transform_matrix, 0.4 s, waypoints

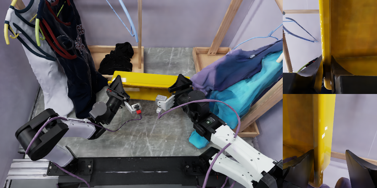R 307 -174 254, 89 39 -23, 22 7 97, 62. L 328 86 245, 86 -48 16, 18 0 -98, 12. Camera -181 -4 963, 52 -1 -86, 0 -100 1
right matrix: -0.399 0.222 0.890 0.307 0.917 0.068 0.394 -0.174 0.027 0.973 -0.231 0.254; gripper: 0.062
left matrix: -0.469 0.183 0.864 0.328 -0.879 0.002 -0.477 0.086 -0.089 -0.983 0.160 0.245; gripper: 0.012

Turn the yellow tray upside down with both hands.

right matrix: -0.284 0.595 0.752 0.316 0.929 -0.023 0.369 -0.183 0.237 0.803 -0.546 0.261; gripper: 0.087
left matrix: -0.466 0.175 0.868 0.329 -0.881 0.004 -0.473 0.087 -0.086 -0.985 0.152 0.243; gripper: 0.000
